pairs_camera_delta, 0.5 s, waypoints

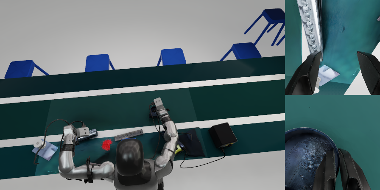R 126 104 1228, -1 -7 100, 94 -34 -1, 6. L -400 276 1015, -7 54 84, 31 81 -49, 51. Camera 1153, -2 -51 -86

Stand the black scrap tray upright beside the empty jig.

R: position x=-8 y=-18 z=-22 rotation rx=+1.2 ry=-1.1 rz=-0.2 grip=-6 | L: position x=+0 y=+0 z=+0 rotation rx=+0.0 ry=+0.0 rz=+0.0 grip=+1
